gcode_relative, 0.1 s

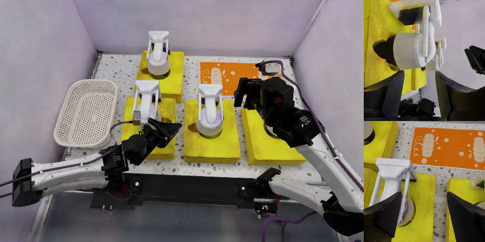R 265 -181 317, 91 15 -38, 14 -99 -7, 70. L 174 60 204, 83 -53 -17, 2 -28 96, 48. Camera -165 18 893, 47 3 -88, 4 -100 -1

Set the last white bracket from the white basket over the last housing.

T1 G91 G1 X-1.4 Y-6.0 Z2.8 A-0.3 B0.2 C0.1 S70.4
T2 G91 G1 X0.0 Y0.0 Z0.0 A0.0 B0.0 C0.0 S48.5
